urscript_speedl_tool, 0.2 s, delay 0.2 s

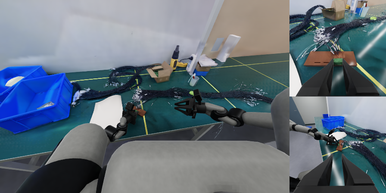R 178 406 318, -94 22 26, 26 0 96, 25. L -64 557 384, 45 40 80, 87 -2 -48, 24. Base. Camera 592, 0 72 69, 100 0 0

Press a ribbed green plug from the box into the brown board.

speedl(in_tool([0.000, 0.000, 0.000, 0.00, 0.00, 0.00]), a=5) # right
rq_move(182) # right
speedl(in_tool([-0.012, -0.003, -0.009, -0.02, 0.35, -0.15]), a=5) # left
rq_move(255) # left
set_base([0.000, 0.000, 0.00])
